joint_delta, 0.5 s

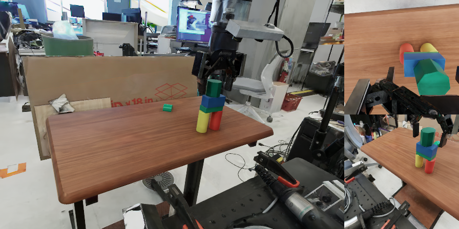R joints -15 9 7 -135 -2 146 -5, 511 -70 116, 1 0 -100, 3 100 0, 82. Camera 112 310 273, 78 -49 -40, -50 -86 9

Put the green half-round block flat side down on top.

R527540500627493408623501
